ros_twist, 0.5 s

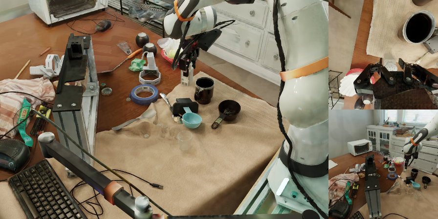R 570 -294 74, -3 -1 -100, -14 99 -1, 61. Camera -118 763 948, 46 -60 -65, -79 -61 0

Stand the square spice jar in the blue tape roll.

twist: {linear: {x: 0.002, y: 0.001, z: -0.001}, angular: {x: 0.00, y: -0.01, z: -0.01}}
gripper: {position: 0.062}
